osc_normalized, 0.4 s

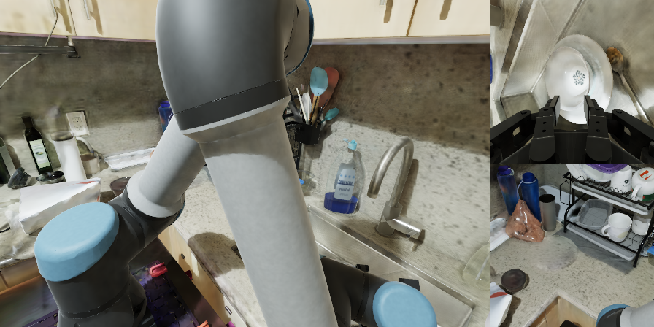R 468 -306 171, 60 33 -73, -55 -50 -67, 30. Camera -14 -401 700, 62 66 -42, 73 -68 3

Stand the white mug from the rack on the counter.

[0.024, 0.368, 0.462, -0.247, -0.171, 0.094, 0.29]
